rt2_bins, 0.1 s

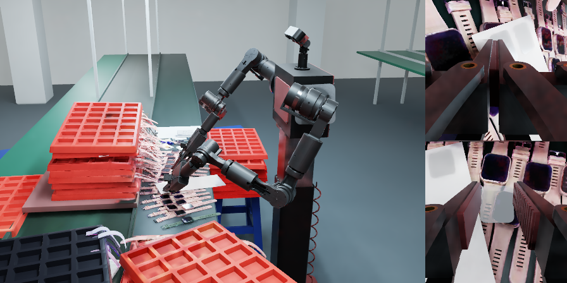R 499 -31 62, 60 2 -80, 3 -100 -1, 31. L 540 118 33, 36 -67 -65, -19 -73 66, 0. Camera 510 1776 855, -10 -93 -34, -99 10 0

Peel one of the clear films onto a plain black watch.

0 123 114 128 128 127 114 174 128 128 128 128 128 128 255
